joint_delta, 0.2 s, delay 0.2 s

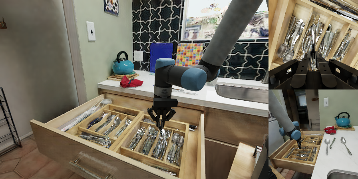R joints -189 -67 137 -160 -90 218, 420 67 -57, 1 0 -100, 73 68 1, 10. Camera 131 525 301, 67 -67 -33, -71 -71 -1

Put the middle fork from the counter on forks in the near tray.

R501636512358499609490
